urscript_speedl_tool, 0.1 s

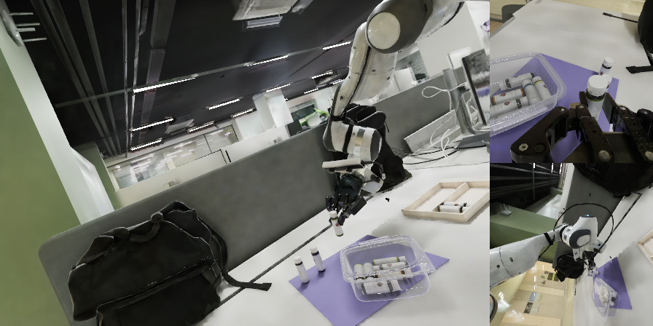R 183 309 738, -73 45 -52, -61 -7 79, 23. Camera 431, -2 5 100, 93 37 0

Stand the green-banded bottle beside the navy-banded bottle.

speedl(in_tool([-0.092, 0.029, 0.082, 0.00, 0.00, 0.00]), a=5)
rq_move(255)
